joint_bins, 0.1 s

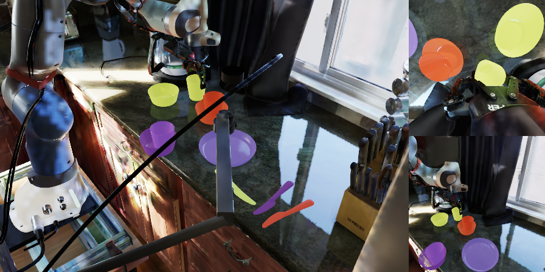R joints 4 17 8 -115 -4 134 13, 591 113 74, 1 -1 -100, 1 100 -1, 77. Camera -147 -859 746, 50 62 -60, 78 -62 0

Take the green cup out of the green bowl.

128 128 128 128 128 128 128 106
